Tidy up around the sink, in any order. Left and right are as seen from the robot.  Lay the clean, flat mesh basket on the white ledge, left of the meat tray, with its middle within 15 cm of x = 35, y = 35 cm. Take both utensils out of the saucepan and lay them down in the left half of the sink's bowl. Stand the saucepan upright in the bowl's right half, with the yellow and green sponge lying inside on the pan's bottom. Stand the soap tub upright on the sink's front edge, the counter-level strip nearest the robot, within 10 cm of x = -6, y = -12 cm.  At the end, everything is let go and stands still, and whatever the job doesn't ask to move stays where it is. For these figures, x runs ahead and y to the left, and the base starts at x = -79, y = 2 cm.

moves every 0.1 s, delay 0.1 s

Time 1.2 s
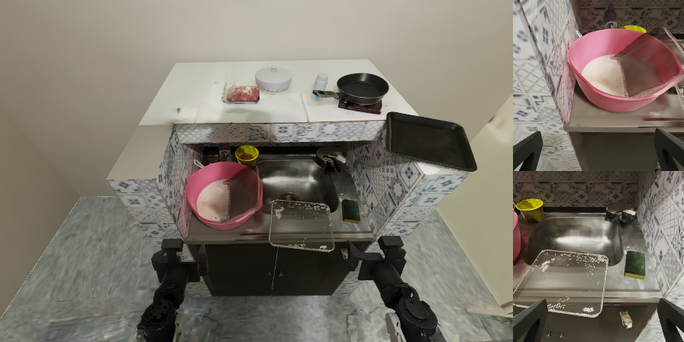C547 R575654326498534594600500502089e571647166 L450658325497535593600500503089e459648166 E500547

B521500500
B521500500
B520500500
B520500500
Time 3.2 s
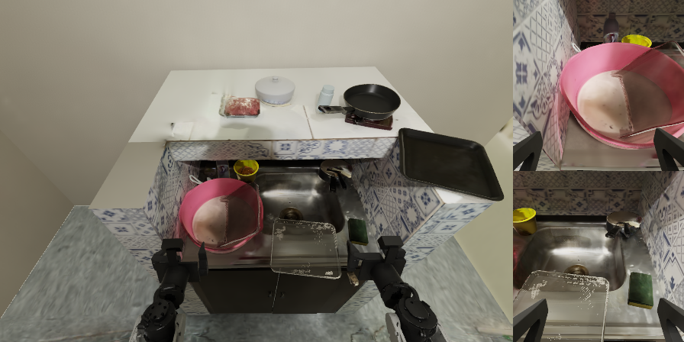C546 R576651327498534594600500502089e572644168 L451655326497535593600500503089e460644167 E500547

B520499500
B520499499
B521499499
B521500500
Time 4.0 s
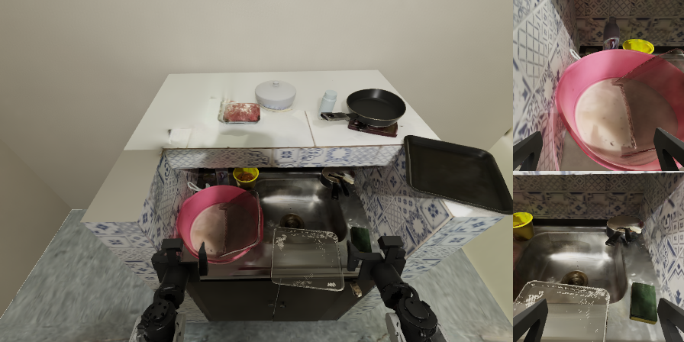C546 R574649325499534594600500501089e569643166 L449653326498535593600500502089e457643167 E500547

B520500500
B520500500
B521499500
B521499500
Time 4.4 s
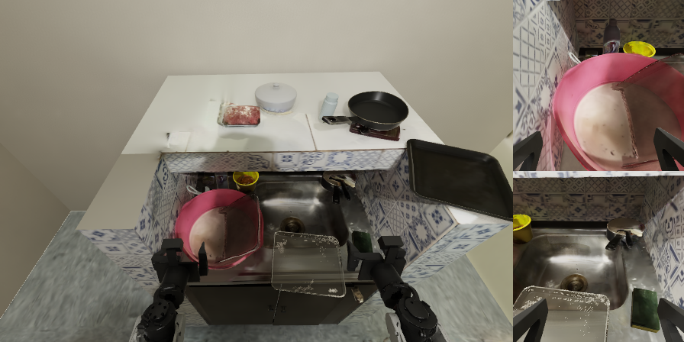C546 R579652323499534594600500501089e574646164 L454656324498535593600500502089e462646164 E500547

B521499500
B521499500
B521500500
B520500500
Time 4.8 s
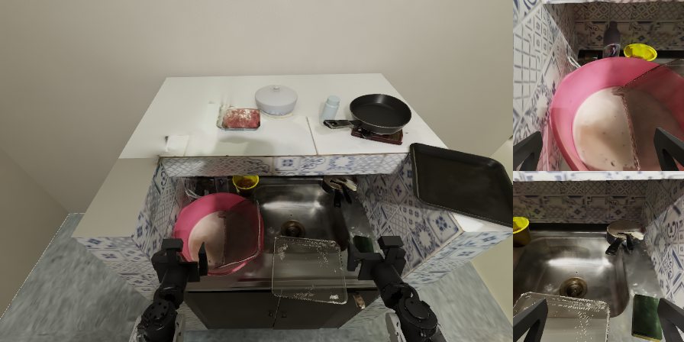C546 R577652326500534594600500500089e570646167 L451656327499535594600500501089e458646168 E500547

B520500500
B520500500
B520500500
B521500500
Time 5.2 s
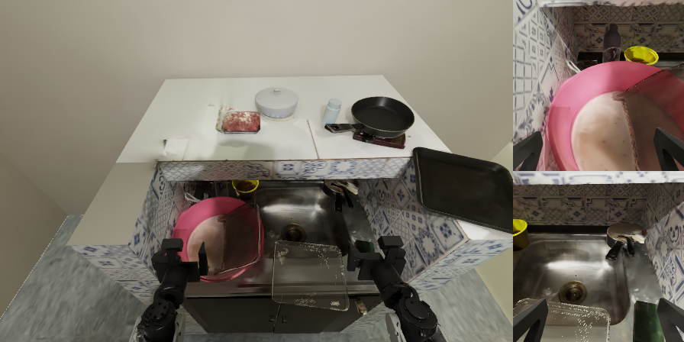C547 R576653327498534594600500502089e573647168 L451658326497535593600500503089e461647167 E500547

B521499500
B521499500
B521499500
B520500500
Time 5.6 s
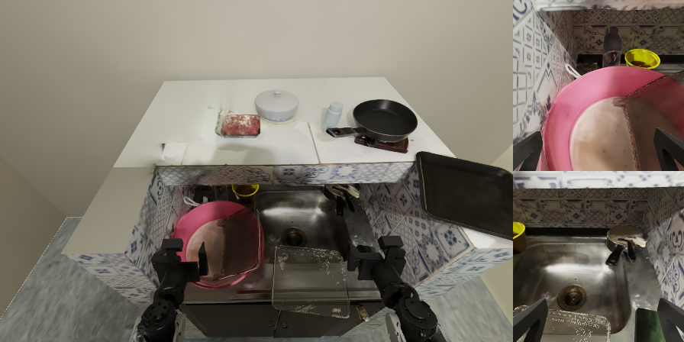C546 R575650325498534594600500502089e571643166 L450654324497535593600500503089e460644165 E500547

B520500500
B520500500
B521500499
B521500500
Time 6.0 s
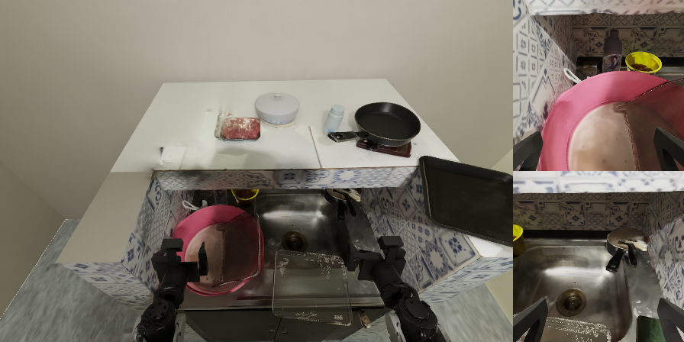C546 R577653330499534594600500502089e573647171 L452657330498535593600500502089e461647171 E500547

B521500500
B521499500
B520499500
B520499500
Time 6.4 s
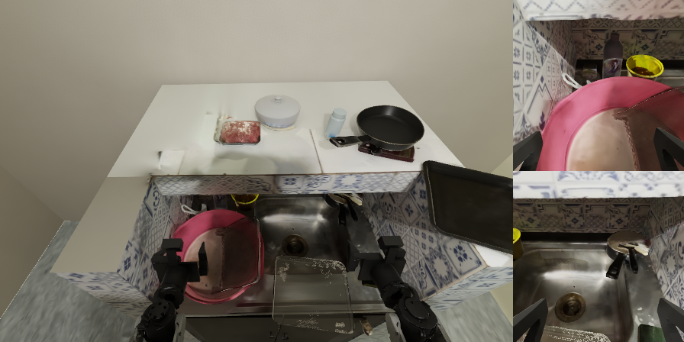C546 R572648326498534594600500502089e569641166 L447652324497535593600500503089e457642165 E500547

B520499500
B520500500
B521500500
B521500500
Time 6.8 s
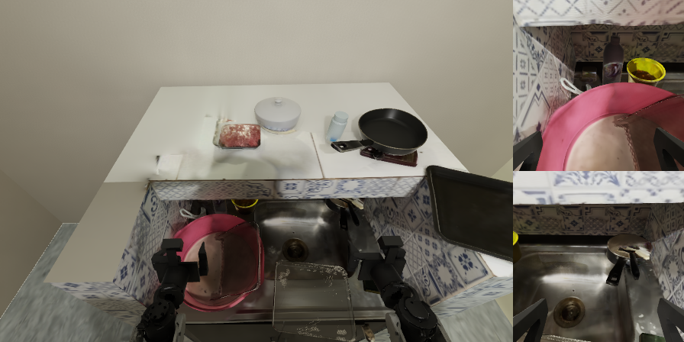C546 R576650326499534594600500502089e572644167 L450654326497535593600500503089e460644167 E500547

B521500500
B521500500
B521500500
B520499500
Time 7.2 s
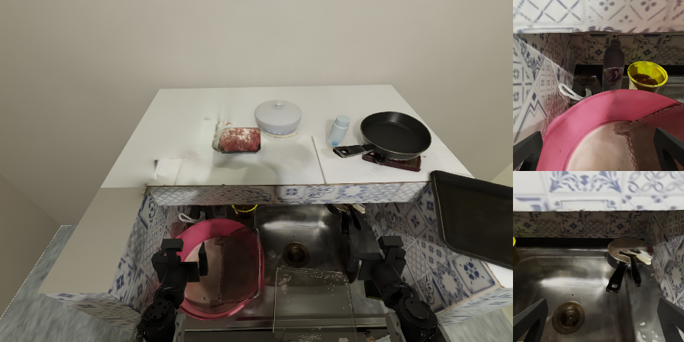C546 R574654329498534594600500502089e570648169 L448658328497535593600500503089e458648169 E500547

B520499500
B520499500
B520499499
B521500500
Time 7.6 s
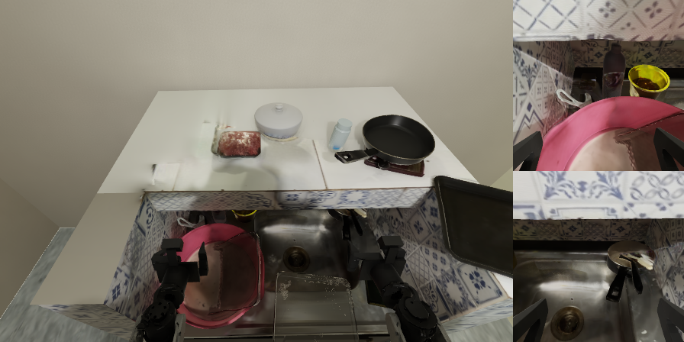C546 R577656322499534594600500501089e572649163 L451660323498535593600500502089e460650164 E500547

B521500500
B521500500
B521500500
B521500500
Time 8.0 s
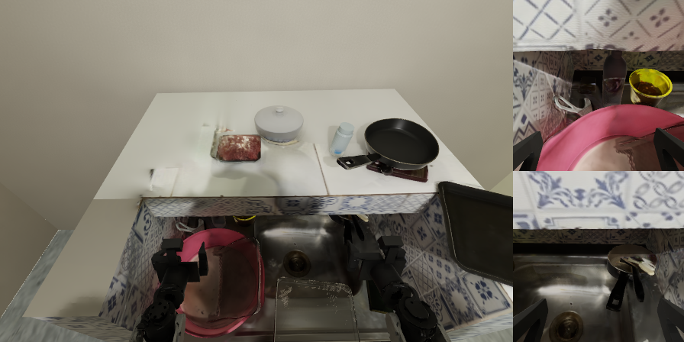C546 R576652329498534594600500502089e573646170 L451657328497535593600500503089e461646169 E500547

B520500500
B515499500
B510499500
B506499500
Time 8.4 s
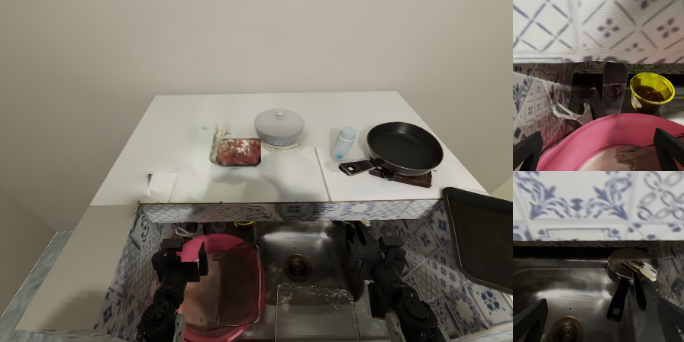C546 R576653325499534594600500501089e571646165 L451657325498535593600500502089e459647166 E500547

hold
hold
hold
hold
R501510492498501500460
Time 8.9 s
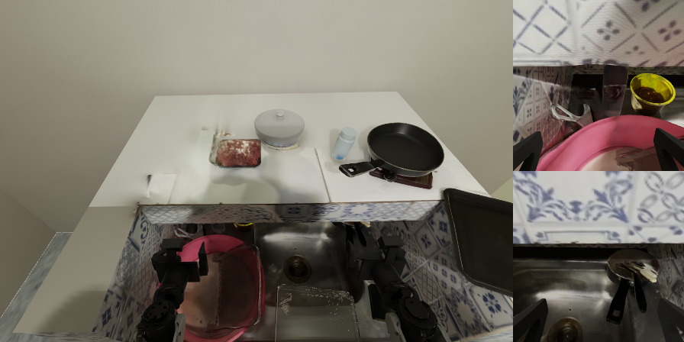C546 R576650325499534594600500501089e571644165 L451654325498535593600500502089e460644166 E500547

R501520484497501500460
R502528477495502500466
R502534473494502500486
R502530476494502501500e503489479
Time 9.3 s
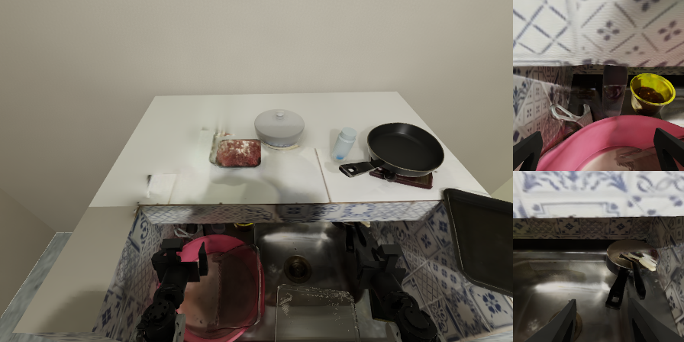C546 R577656320500537593600500500041e571642161 L451654325498535593600500502089e460644166 E500547

R502528477494502501500e505489481
R502529476495502500500
R501528477495501500500
R501531474494501500500
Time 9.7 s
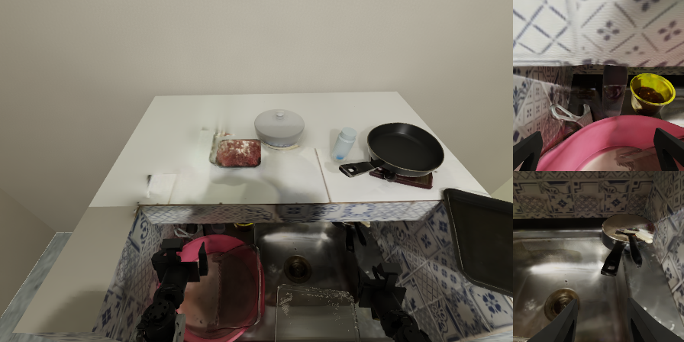C546 R578667311503544590600500497040e571638154 L451654325498535593600500502089e460644166 E500547

R502530475495502500500
R502529476495502501500
R501530475494502501500e502490486
R501530475494502500500e504490486
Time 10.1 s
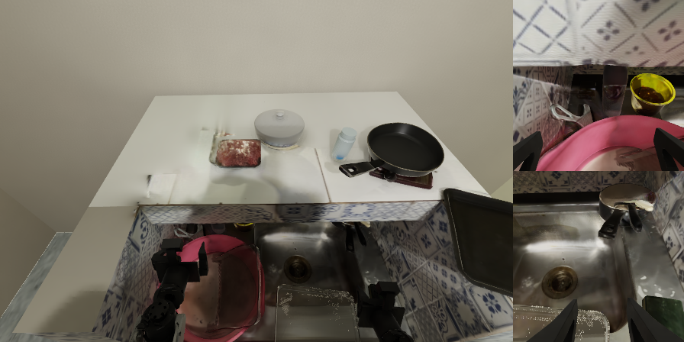C546 R579678302504550586600500495040e570634148 L451654325498535593600500502089e460644166 E500547

R501529476495502500500
R502529476495502500500
R501528476495502501500
R501527477495502501500
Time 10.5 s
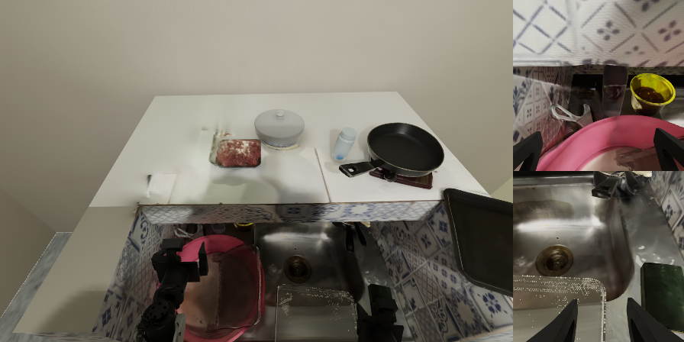C546 R579689293507556583600500492040e571630143 L451654325498535593600500502089e460644166 E500547

R501518485497501501500e505495494
R501514488497501500500e508496495
R501513489
R502512489498501500500
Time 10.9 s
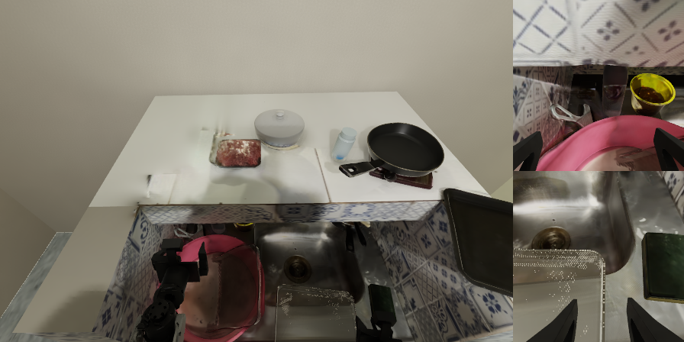C546 R580697287508560580600500490040e571628141 L451654325498535593600500502089e460644166 E500547

R500512490
R500510491498501500500
R501508493
R500507493498501500500
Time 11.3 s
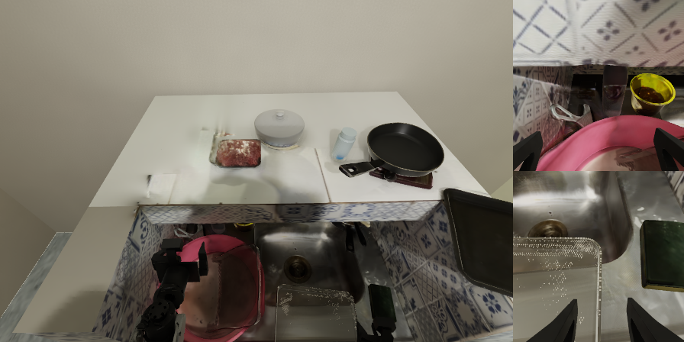C546 R580700284508561579599500490040e571628140 L451654325498535593600500502089e460644166 E500547

R500507494e506498498
R500508494e506498498
R499507494
R500504496
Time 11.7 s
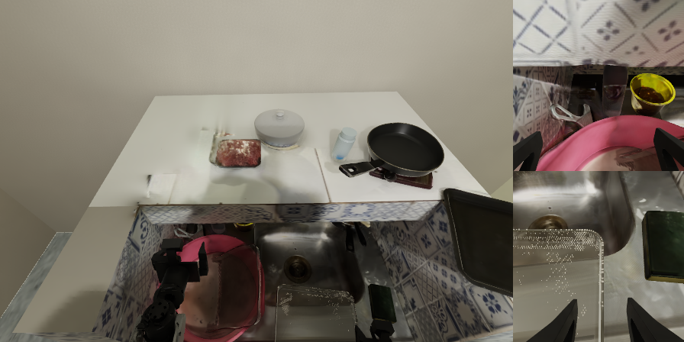C546 R579702282509562578599500489040e572627139 L451654325498535593600500502089e460644166 E500547

R500502498
hold
hold
R501510503499500501500
R502519505
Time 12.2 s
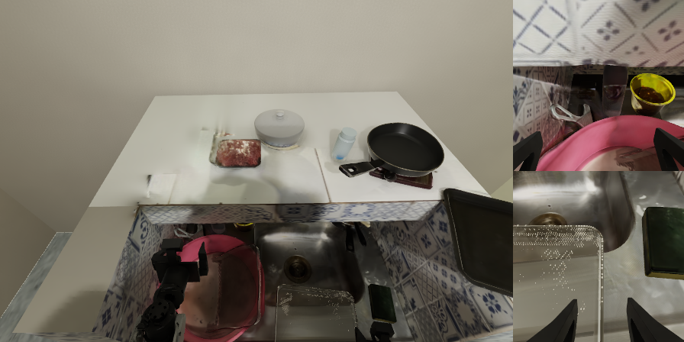C546 R579704281509563578599500489040e572627140 L451654325498535593600500502089e460644166 E500547

R503525508
R503522513
R502517513
R501514510
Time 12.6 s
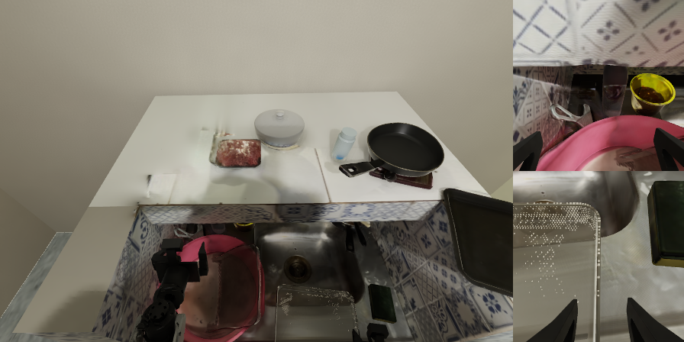C546 R580714282509564576599500488040e572630143 L451654325498535593600500502089e460644166 E500547

R500508506500500500460
R499503503500500500460
R500500501500500500475
R500500501500500500494
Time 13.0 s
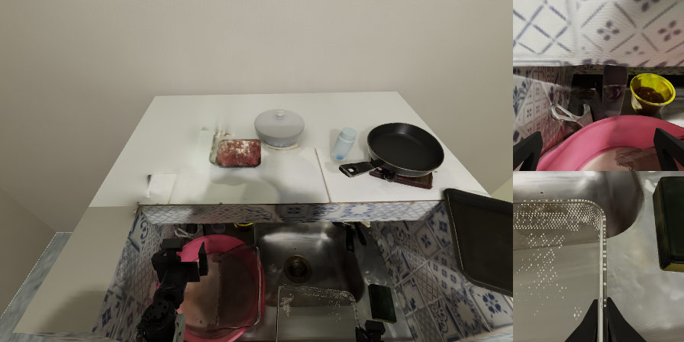C546 R580716284508564577599501489007e572632146 L451654325498535593600500502089e460644166 E500547

R501499501500500500494
R501499501500500499494
R500489500500500501494
R500479500501500503494
R500465500504500505494
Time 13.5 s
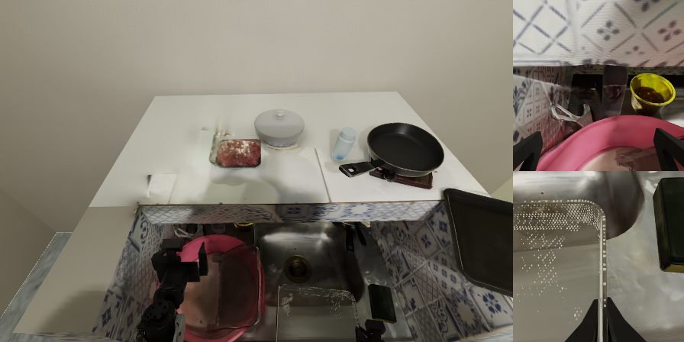C546 R580714285507564577599502489006e572632145 L451654325498535593600500502089e460644166 E500547

R501458499506501506495
R502452497508501507500
R499445499510502508500
R497440501512501509500
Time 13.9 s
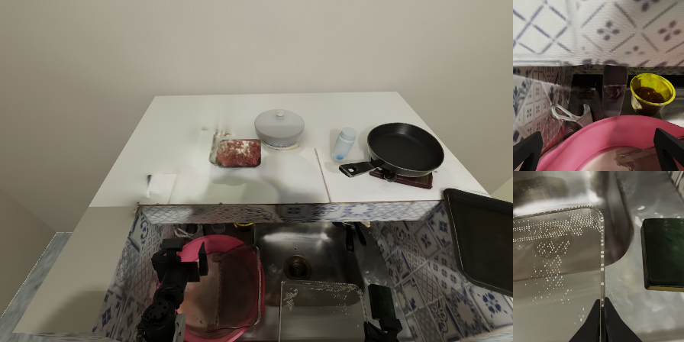C546 R582698285504558581599510488003e573627140 L451654325498535593600500502089e460644166 E500547

R497440501512501509497
R497464500507501506497
R499486500503501502497
R498497501
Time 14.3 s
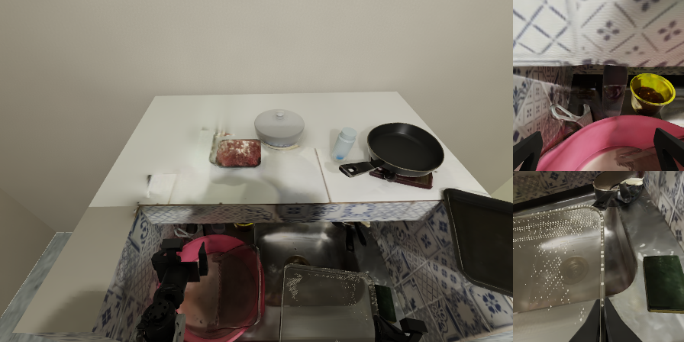C546 R581679285501548588597520488003e571622134 L451654325498535593600500502089e460644166 E500547

R499498502
R499497503
R499495503
R499496502
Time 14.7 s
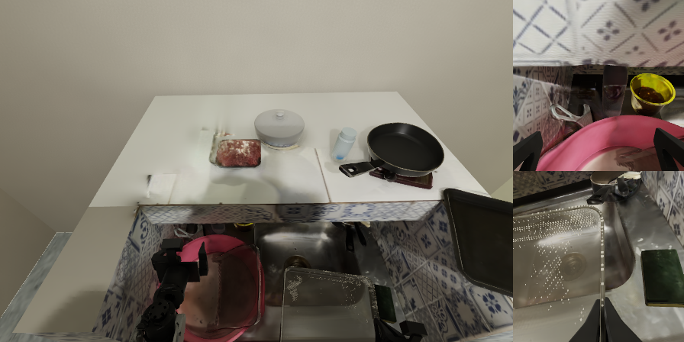C546 R582681284501549587597519488003e571621133 L451654325498535593600500502089e460644166 E500547

R499498501
hold
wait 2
R494488505502498500497
R489476509504496501497
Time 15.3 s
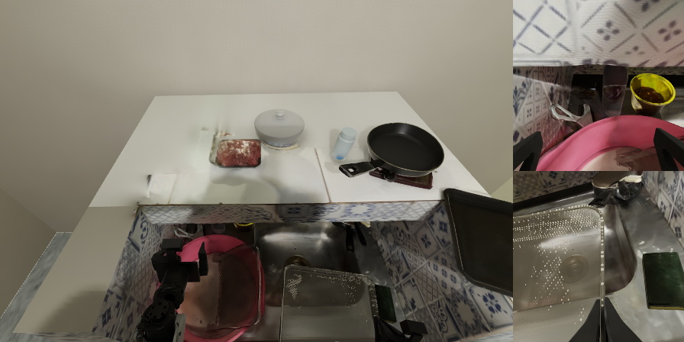C546 R581680285501548588597520488003e571621133 L451654325498535593600500502089e460644166 E500547

R482460515507493501497
R479453518509491501497
R478449520509490500497
R478449520509491500497
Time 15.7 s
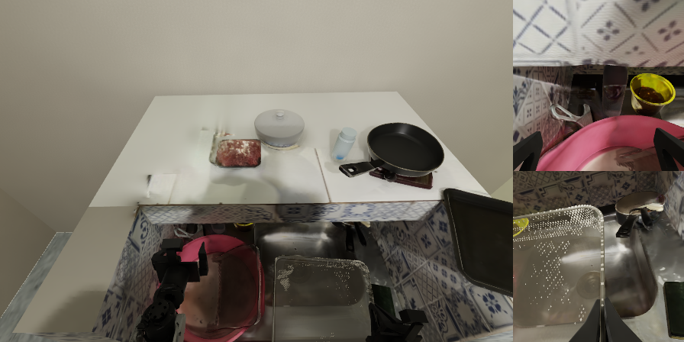C546 R574665290491539592597523499003e574622134 L451654325498535593600500502089e460644166 E500547

R478448520509491500497
R477449519509491501497
R478449519510491500497
R478449520510491501497
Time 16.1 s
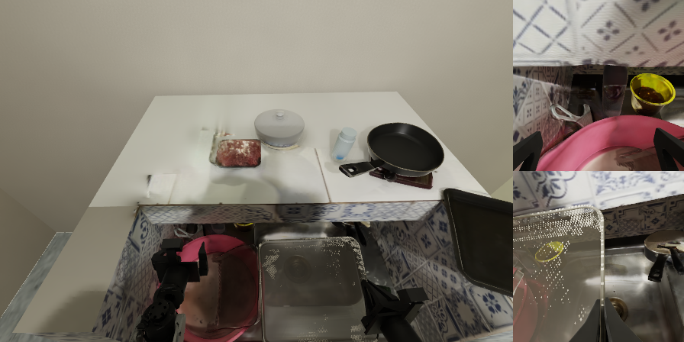C546 R565644298479527594596524514003e579626139 L451654325498535593600500502089e460644166 E500547

R476450521509491501497e507520526
R475450522508491500497e505523532
R471452524507492500497
R469454526507493500497
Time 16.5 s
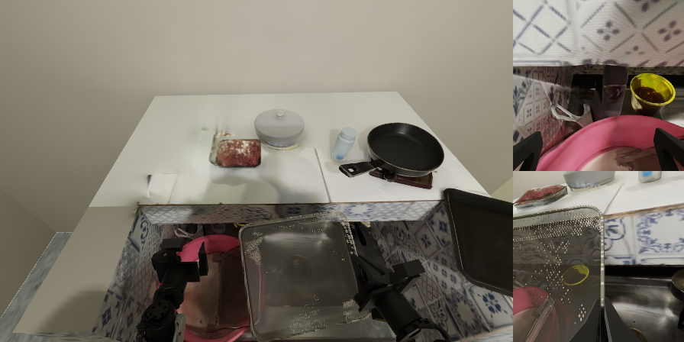C546 R555626306467517593593523529003e582634149 L451654325498535593600500502089e460644166 E500547

R466460528505494499497
R465464530503495498497
R466471528502496498497
R469477526501497498497e488521550
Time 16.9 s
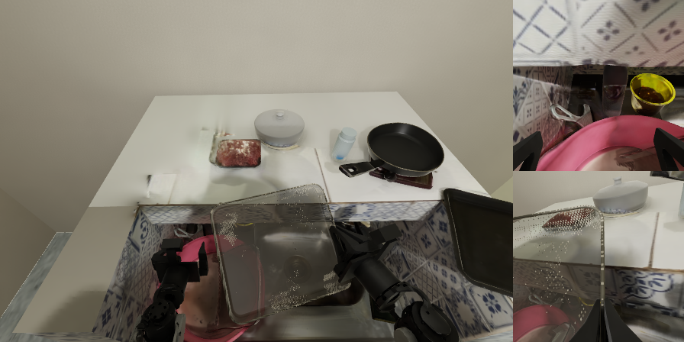C546 R541612316459513590590521538003e580644167 L451654325498535593600500502089e460644166 E500547

R470481525
R483488516500499499497
R484492515
R478494518498500499497
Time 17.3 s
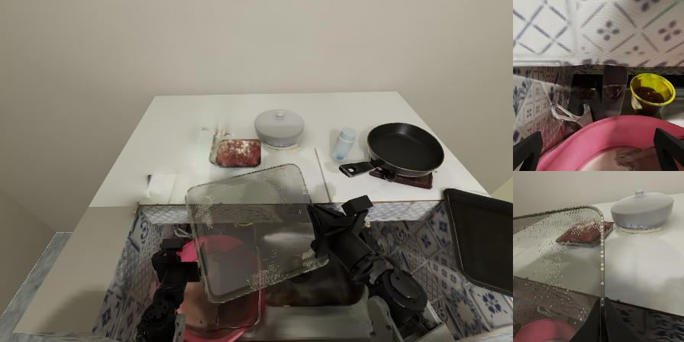C546 R530605324456512589589519542003e575650183 L451654325498535593600500502089e460644166 E500547

R470495521496499498497
R480492516e491506531
R484491517500501499497e494504530
R479494518498501498497
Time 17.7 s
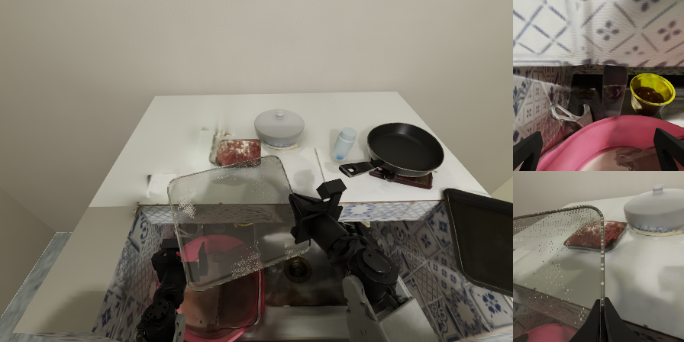C546 R520603330455516588589520542003e569652195 L451654325498535593600500502089e460644166 E500547

R470497521496499497497
R479494515
R483492516499501499497e493501529
R491495510e506501522 Le500500500
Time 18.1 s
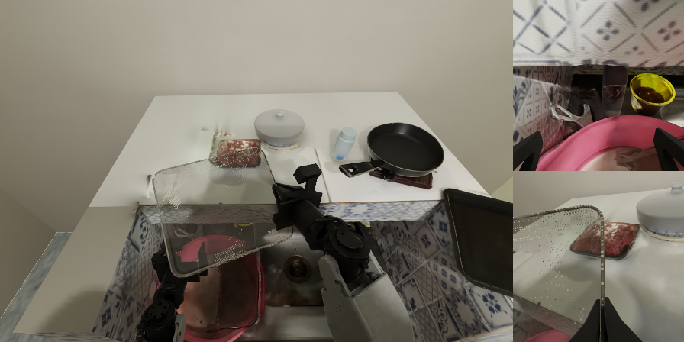C546 R511602337455521587589520542003e564653206 L451654325498535593600500502089e460644166 E500547

R481499513498499498497
R488500510e504500521 Le500500500
R484496515498500499497
R487494510
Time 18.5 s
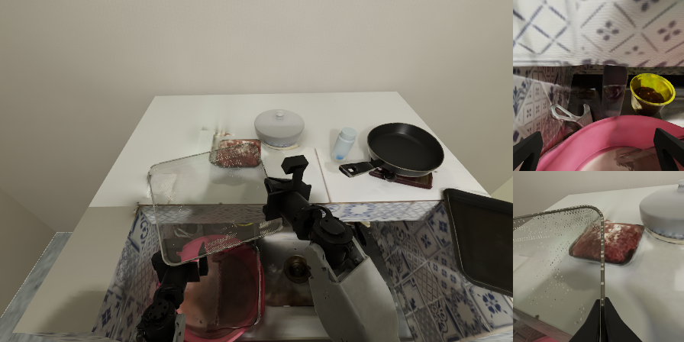C546 R505602341455525586589519541003e563653214 L451654325498535593600500502089e460644166 E500547

R482495515498500499497
R475497518497500498497e492496533
R469495522497500498497e491494540
R480491516
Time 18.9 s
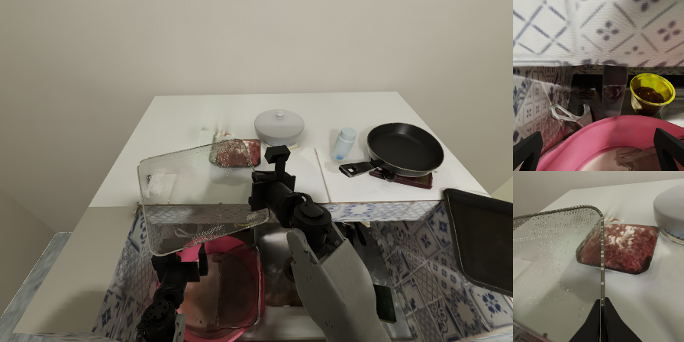C546 R496602346454529584589520541003e559652223 L451654325498535593600500502089e460644166 E500547

R486495518498501498497
R479497521497501498497e491492532
R471499524496500498497e491489539
R480495518
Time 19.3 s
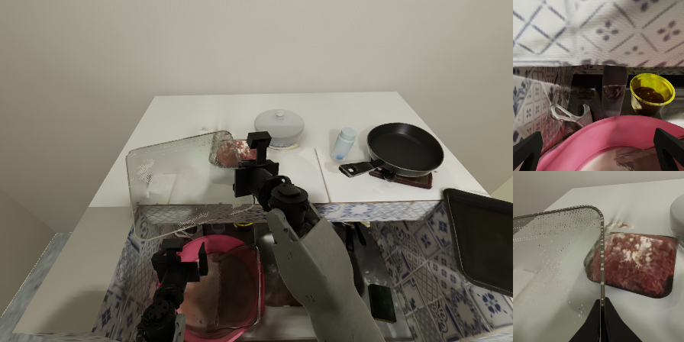C546 R487601353455534583589520541003e555649234 L451654325498535593600500502089e460644166 E500547

R489494521499502498497
R482499524496502498497e491488530
R472502526495500498497e489485536
R481497518
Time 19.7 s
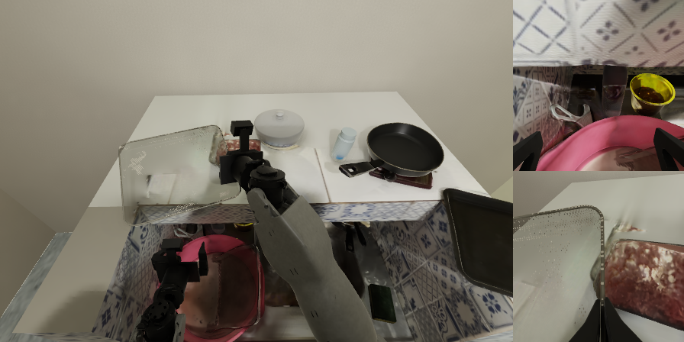C546 R479601361456539581590520539003e552645245 L451654325498535593600500502089e460644166 E500547

R488496520498502498497
R484502525496503498497e492485529
R475506529494501497497e491480535
R485498521
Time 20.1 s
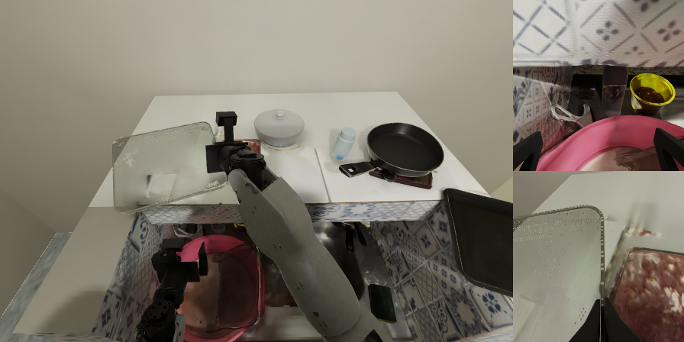C546 R471603369458544579591520537003e548640255 L451654325498535593600500502089e460644166 E500547

R489498521498502498497
R484503526496503498497e494482527
R477509530494502497497e494476534
R486500521497500498497
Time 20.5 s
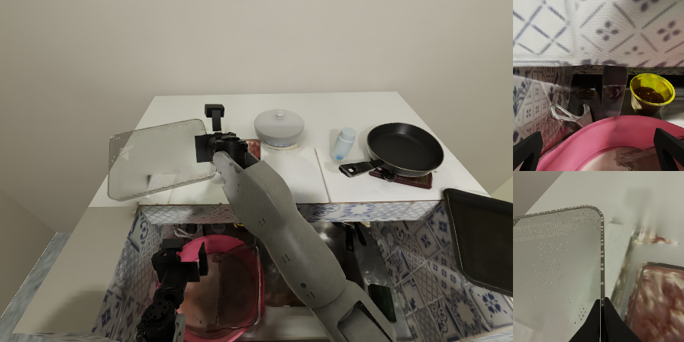C546 R464605378460550576591520535003e545634265 L451654325498535593600500502089e460644166 E500547

R493502523498503498497
R488511525496503498497e496481523
R484517522495502498497e500480525
R491518515496502498497
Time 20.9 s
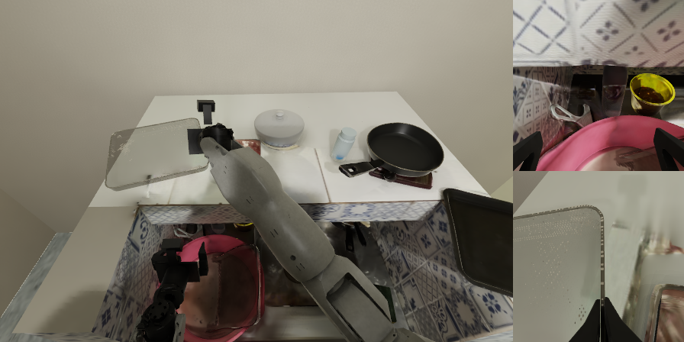C546 R457609386462556574593520532003e543628274 L451654325498535593600500502089e460644166 E500547

R501521514496504499497
R502525509496503499497e508494509
R498521504497502499497e512494511
R502510504499501498531
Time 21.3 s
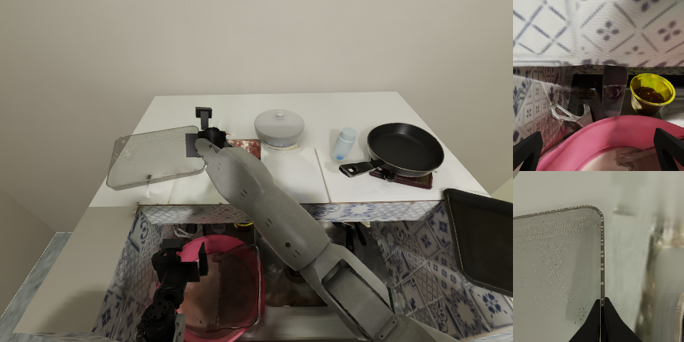C546 R455618389464561571593522528003e544624278 L451654325498535593600500502089e460644166 E500547

R509500508500502499531
R505500504500501499524
R503504501500501499505
R503505500
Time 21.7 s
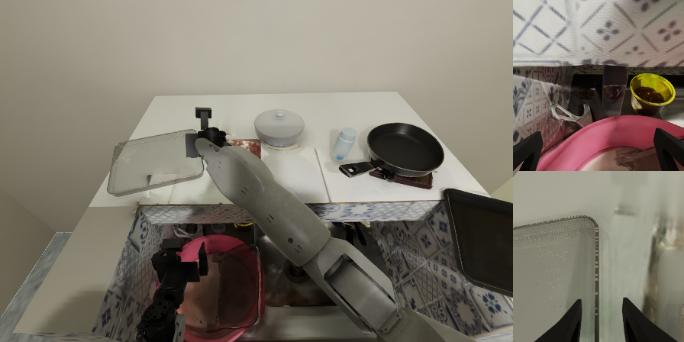C546 R455617391465560572594522528033e546623280 L451654325498535593600500502089e460644166 E500547

R504505500
R503504500
R503495496502499498500
R505487492505499498500
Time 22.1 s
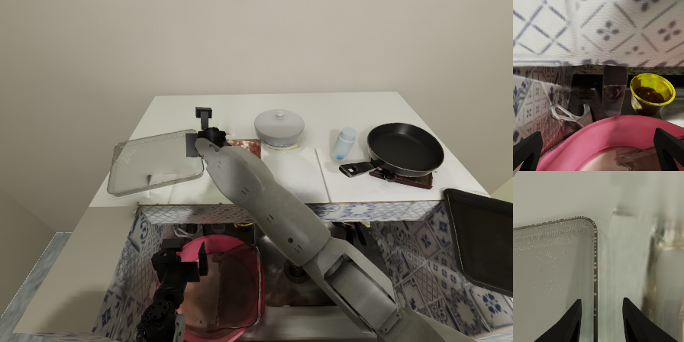C546 R456617391465560572594522527033e546623280 L451654325498535593600500502089e460644166 E500547

R507476486508498497500
R510470483510497497500e528501507
R507483488506498498500e523499507
R507496499
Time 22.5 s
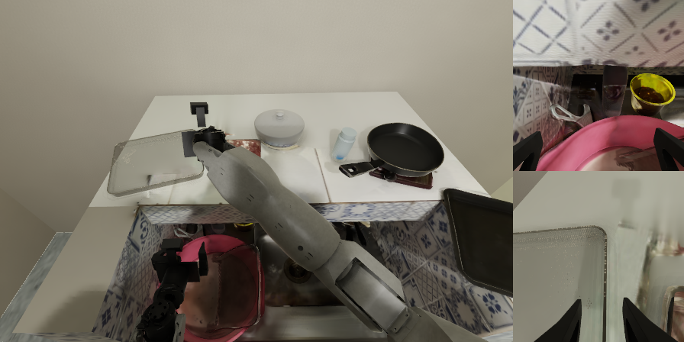C546 R456608384464554576593515534033e551624280 L451654325498535593600500502089e460644166 E500547

R507500506
R501499502
hold
hold
